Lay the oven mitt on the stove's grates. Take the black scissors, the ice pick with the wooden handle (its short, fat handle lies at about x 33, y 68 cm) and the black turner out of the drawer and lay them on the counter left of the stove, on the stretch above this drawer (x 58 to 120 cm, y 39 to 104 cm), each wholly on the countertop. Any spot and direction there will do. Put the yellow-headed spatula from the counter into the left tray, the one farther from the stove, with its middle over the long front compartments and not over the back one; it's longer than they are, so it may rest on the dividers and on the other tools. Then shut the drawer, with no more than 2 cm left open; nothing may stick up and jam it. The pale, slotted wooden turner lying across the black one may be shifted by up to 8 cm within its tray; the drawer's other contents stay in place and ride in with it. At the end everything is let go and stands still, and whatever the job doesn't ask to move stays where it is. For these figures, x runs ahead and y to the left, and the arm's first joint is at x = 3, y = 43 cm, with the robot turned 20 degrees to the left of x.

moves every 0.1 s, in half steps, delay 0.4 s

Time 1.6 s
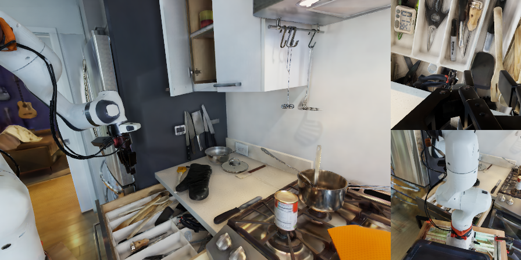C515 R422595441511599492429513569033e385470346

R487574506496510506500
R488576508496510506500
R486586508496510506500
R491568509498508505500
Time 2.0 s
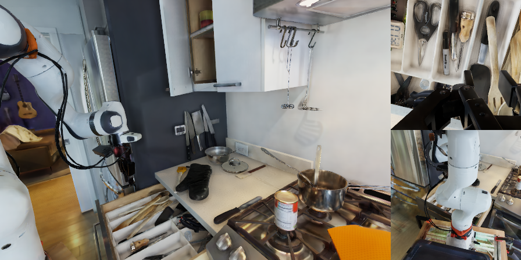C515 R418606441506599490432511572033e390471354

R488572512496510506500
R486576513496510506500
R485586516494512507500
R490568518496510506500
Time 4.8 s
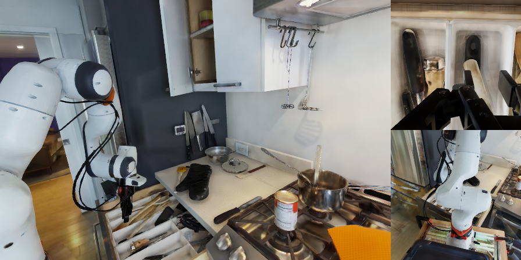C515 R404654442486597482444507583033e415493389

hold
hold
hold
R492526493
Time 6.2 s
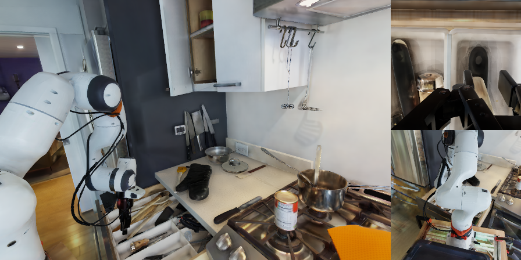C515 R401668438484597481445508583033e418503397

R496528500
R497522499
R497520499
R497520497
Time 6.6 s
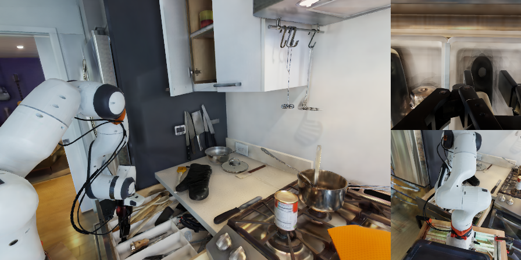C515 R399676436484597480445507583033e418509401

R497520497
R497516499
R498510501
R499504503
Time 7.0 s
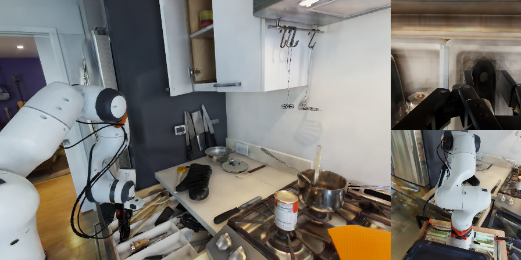C515 R399679436484597480445507583033e418512403

hold
hold
hold
hold
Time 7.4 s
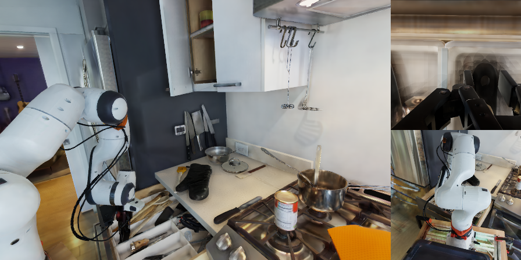C515 R398681436484597481445507583033e418514404

R499502498498500501467
R499500498498500501467
R499500498498500501471
R499500498498500501473
R499500498498500501473
R499500498498500501473
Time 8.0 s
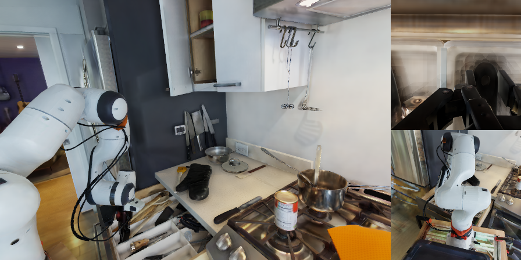C515 R398682436484597481445507583028e418514404

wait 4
R497496497501500493490
R493490494504502485490
R490486493507506477490
R490482492509508472490
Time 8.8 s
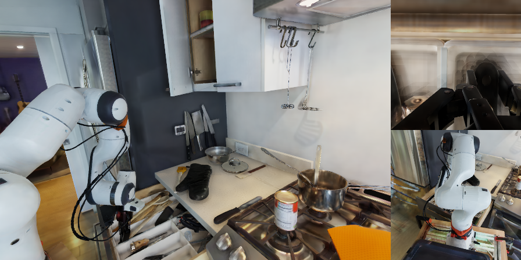C515 R399682436484597480445508583027e417514404

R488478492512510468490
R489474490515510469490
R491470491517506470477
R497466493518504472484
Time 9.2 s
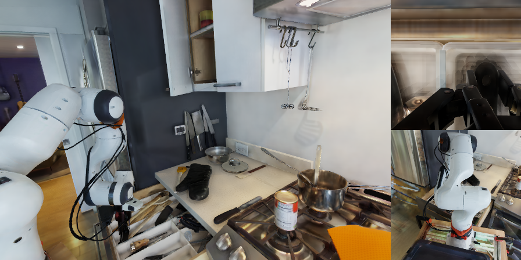C515 R398682436489598481447511584027e412513406

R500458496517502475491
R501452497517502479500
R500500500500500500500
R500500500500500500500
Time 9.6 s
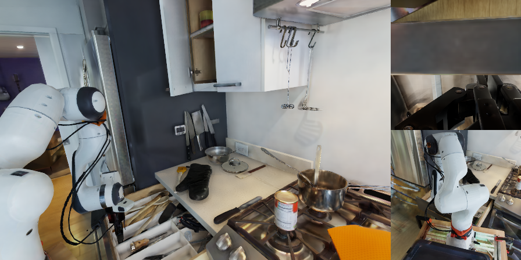C515 R397682435504599485452515587006e394512409

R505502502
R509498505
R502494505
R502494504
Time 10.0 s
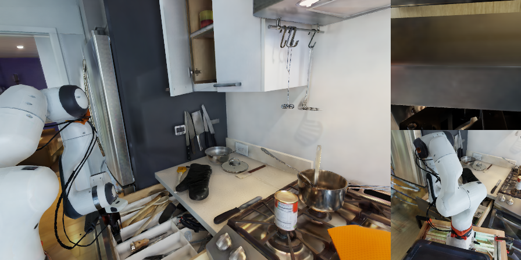C515 R396681435514598488453517587000e381511408

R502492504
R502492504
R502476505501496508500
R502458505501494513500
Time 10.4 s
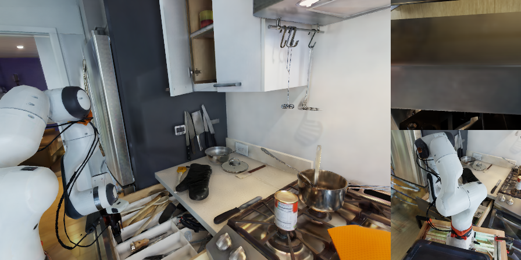C515 R397682434513598487454517587000e383512409

R503438507500494520500
R507418506499492522500
R514394507497490528500
R519376509494490531500
R538364525493490534500
R554358537491492533500
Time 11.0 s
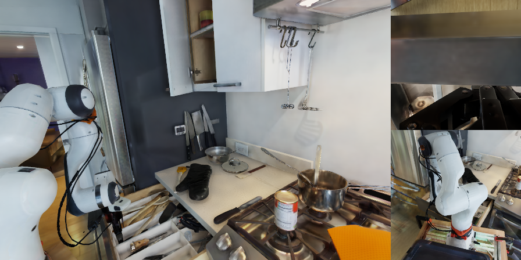C515 R397679436508599488452514586000e389509407

R543394527493494523500
R521434517496496515500
R492470501497496508500
R473492493498498505500
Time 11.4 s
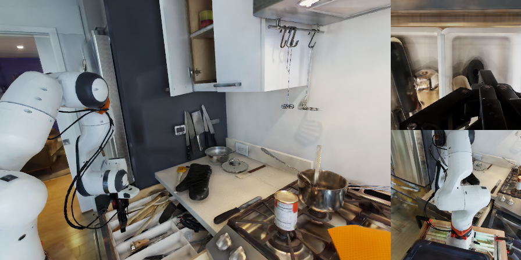C515 R402665441494599485447509584000e407500398

R473496493
R479496492
R485498491
R492498493
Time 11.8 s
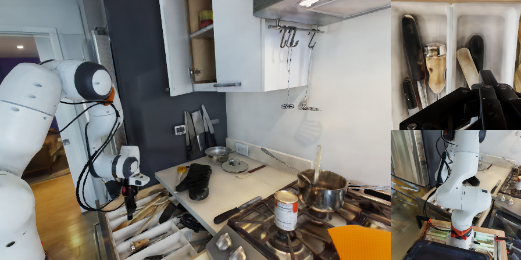C515 R409655444488598484445507583000e415494390

R498496496
R501496497
R502496499
R502496499
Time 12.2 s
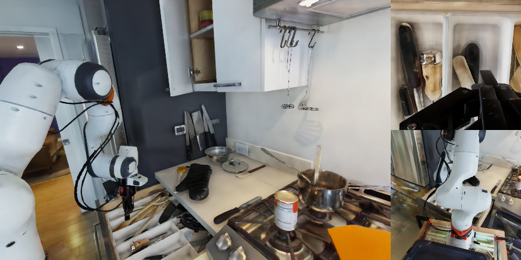C515 R405655444486598483444507583000e414494390

R503496501
R504496500
R504496500
R504498498
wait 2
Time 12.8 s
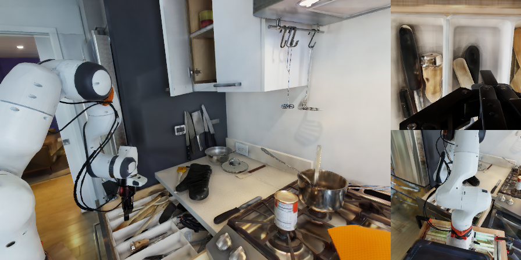C515 R405654443486597483444507583000e414494390

hold
hold
hold
hold
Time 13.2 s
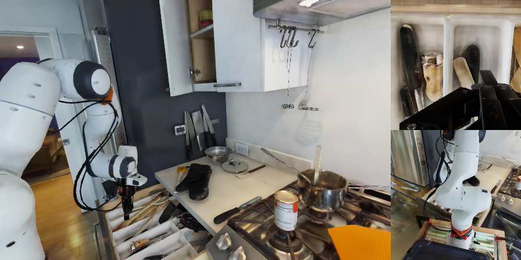C515 R405654443486598483444507583000e414493390

hold
R494530496498500501533
R489558490497502503533
R483584486495504504530
R478604486497504503520
R479610492497506503511
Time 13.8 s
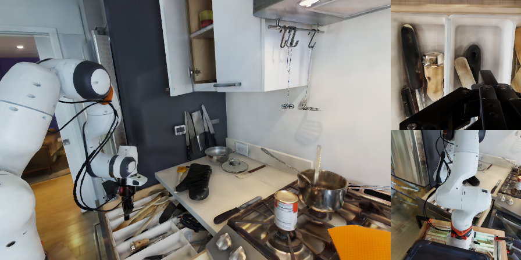C515 R406654443486598483444507583002e414494390

R480602500499506503500
R486582508
R490570511
R492560512
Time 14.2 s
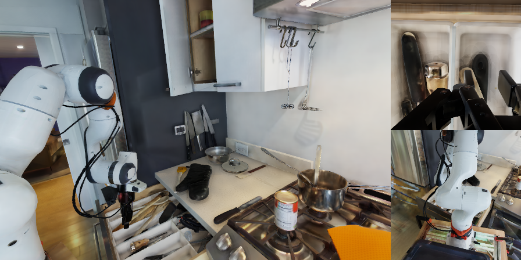C515 R404662439485597480444508583033e415498394

R494554511
R494550511
R494548511
R495546509
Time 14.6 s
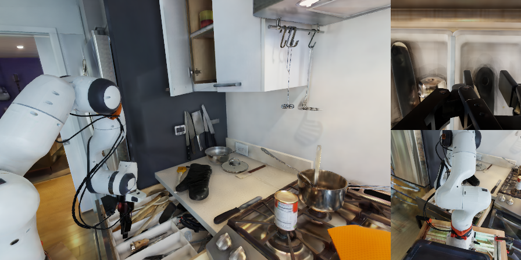C515 R402672437484597480445508583034e416505399

R495540509
R499538512
R501538513
R504536514
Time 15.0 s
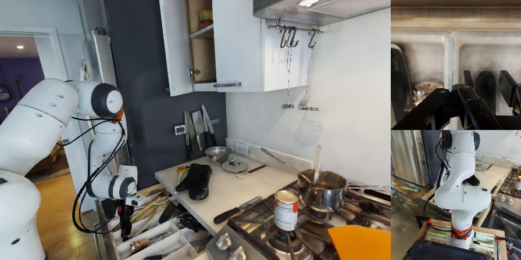C515 R401676437484597480445508583034e416508402

R501532513
R500528511
R498524510
R498522510
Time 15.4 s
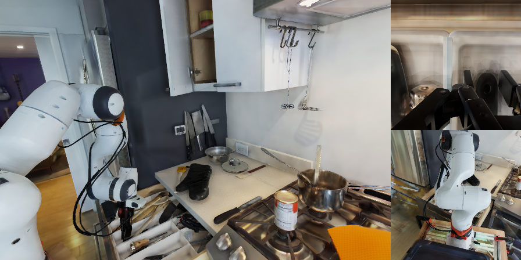C515 R401678437484597480445508583034e416510403

R498522510
R498520510
R499516507
R498510505
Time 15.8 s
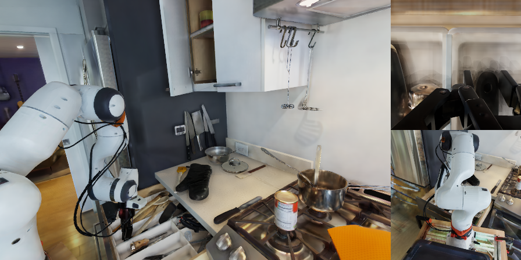C515 R401679437484597480446508583034e416512404

R499502503
hold
hold
hold
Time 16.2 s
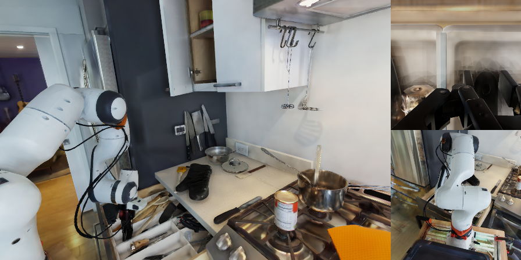C515 R401682438484597480446508584034e417514405

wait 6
R499502503501500502467
R499502503501500502467
R498500501499500503471
R502500495498500501476
R502500495498500501476
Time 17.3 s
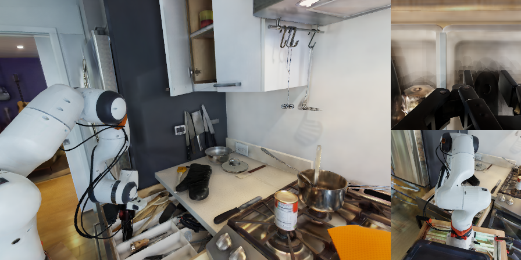C515 R401682438484597480446508584032e417514405

R502500495498500501476
R502500495
R502500495
R502500495
R502500495
R496500491
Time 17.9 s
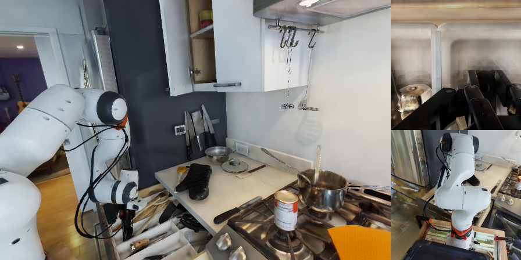C515 R401682439484597481447507584025e417514405

R490500487
R484498483
R479498479
R474498477
R473498475
R468498473
R462498469
R462498469
R462498469
R467498471
R469498475
R471498476
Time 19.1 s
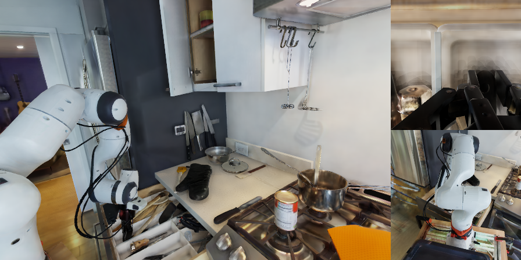C515 R401682438483597481447507584025e417514405

R471498476
R471498476
R471498476
R471498476
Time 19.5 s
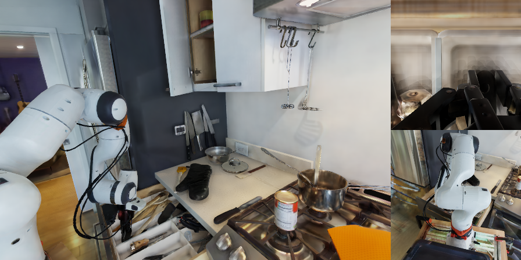C515 R400682438483597481447507584024e417514405

R471498476
R471498476
R471498476
R471498476
R471498476
R481498482
R488496488
R494496492
R498496495
R500494496
R498492495
R494488492
R491488489
R486488484
R486488484
R486488484
R486488484
R486488484
R486488484
R486488484
R486488484
R486488484
R486488484
R486488484
R486488484
R486488484
R486488484
R486488484
R490490487497500499514
R494492492497500499509
R498494495497500499509
R499488498
R500500500
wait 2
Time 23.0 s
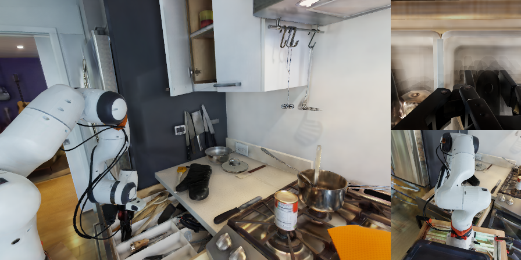C515 R400682437483597480447508584033e417514405

hold
R501500497
R504498494
R505494496503500503500
R505488496508502503500
R505480498508502503500
R505472496508500503500
R501472493505498502500
R499474494
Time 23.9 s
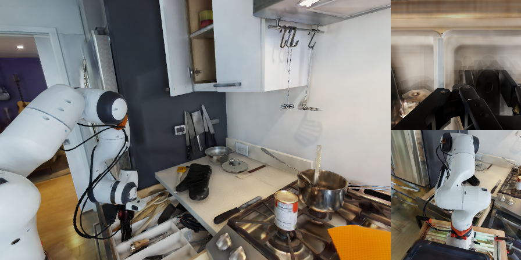C515 R400682437483597480447508584033e417514404

R497474493
R497474493
R497474493
R497474493
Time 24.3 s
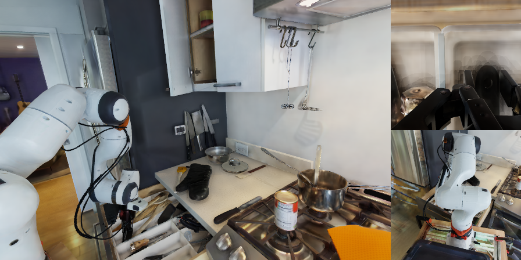C515 R401681438482597482448506585033e419514404

R498474495
R498478496
R499484498
R500492500
hold
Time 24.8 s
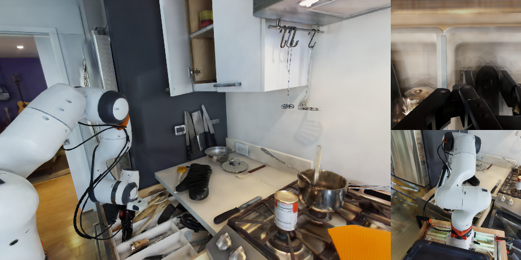C515 R401680437482597482447506585033e419513403

R499504503
R499506503
R499506503
R499506503
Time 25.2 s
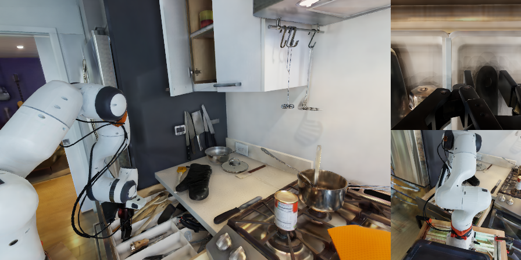C515 R401677437482597483447505584033e419510402

R499506503
R499506503
R499506503
R499506503
R501512506503502501500
R500518509505502498500
R500520511507502497500
R501522508505502498500
R504524505
R506524504
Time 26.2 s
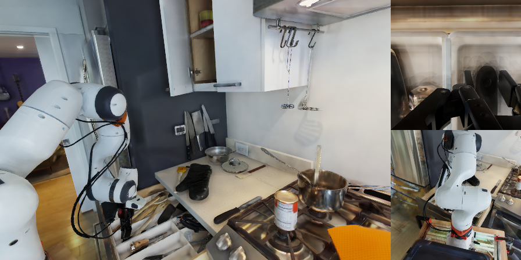C515 R400678437482597484447504585033e419510402

R506520504
R507516506
R507510506
R506510504
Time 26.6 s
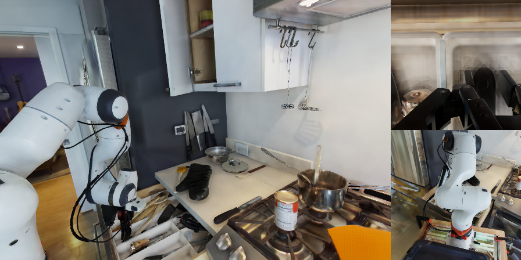C515 R400680438481597487448501585033e419512403

R506510504
R506510504
R505510502
R504508500
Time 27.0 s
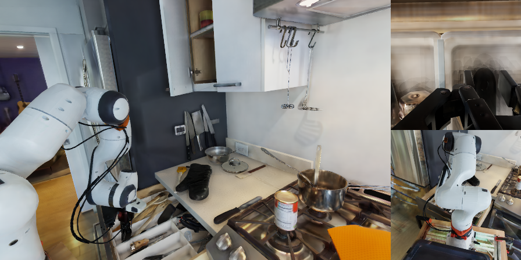C515 R400681438481597487448501586033e420514403

R504506498
R505504496
R504504494
R504504494
R504504494
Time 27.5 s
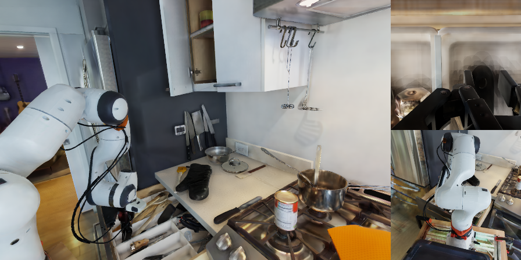C515 R400682439483598487447502585033e418514404

R502504495
R502504495
R502504495
R502504495
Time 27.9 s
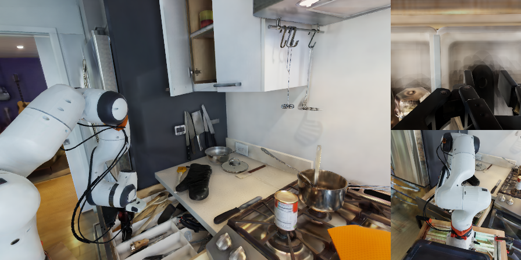C515 R400682439483598487448502585033e418514404

R502504495498500501468
R502504495498500501468
R502502495498500501471
R499502498500500500474
R499502498500500500474
R499502498500500500474
hold
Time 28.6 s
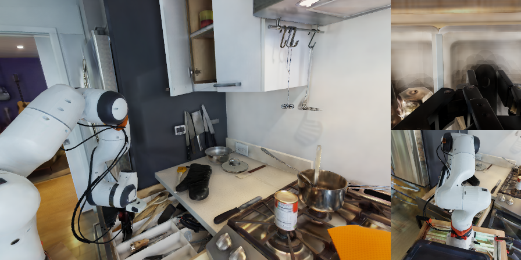C515 R401682439483598487448502585027e418514404

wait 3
R499494498
R499486498
R498478496
R498468496
R496462495499500498490
R496454495500500496490
R496456495
R496456495
R496458495
R496458495
R495460498
R495462498
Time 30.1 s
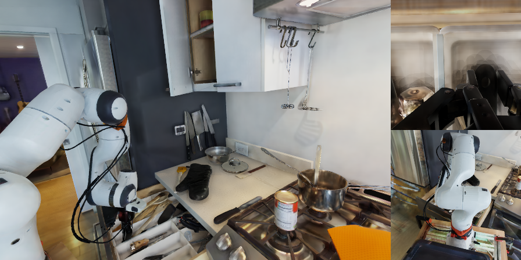C515 R401681438484598487448503586027e417513404

R498470501
R499478503
R499490503
hold
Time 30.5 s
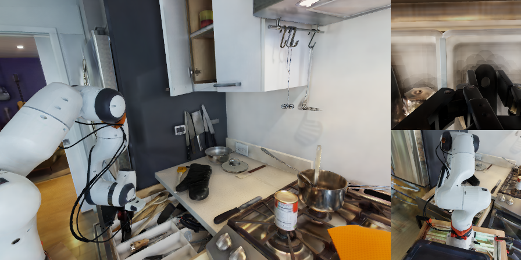C515 R400679438484598487448503586027e416511403

R497504503
R497508503
R497508503
R498508505
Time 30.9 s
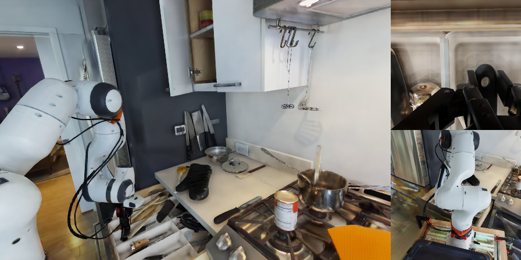C515 R401675437486598487448503585027e415508402

R498508505
R500508504
R500508504
R500508504
R501506506
R502504504
R502502504
hold
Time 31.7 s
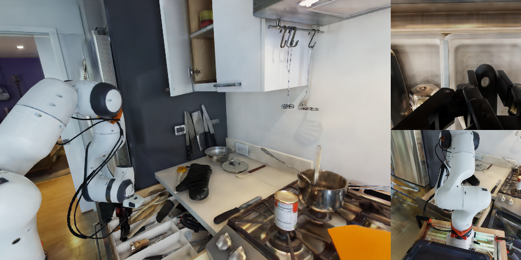C515 R400676437485598487448504585027e415508402

hold
hold
hold
hold
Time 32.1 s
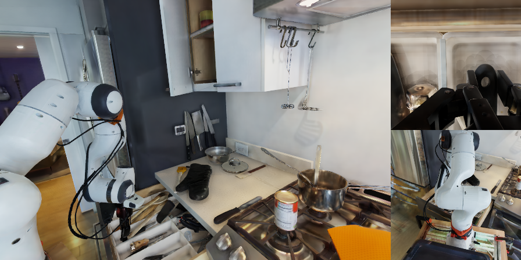C515 R400676438485598487448503585027e415509402

R498496496499500494490
R496494495501502487490
R495492494503504481490
R493490494505504476490
R493484494508504474490
R494478492508506474490
R498474490511506475490
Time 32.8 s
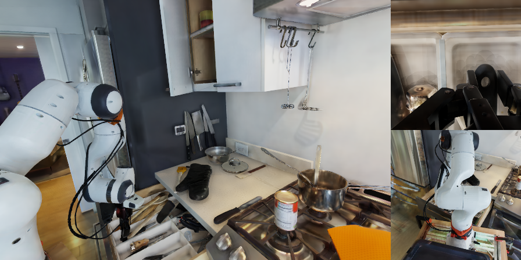C515 R400677438486598487449505586027e413509403

R500470491511504475490
R503470492512502477490
R503470492514502478490
R502470495514502478490
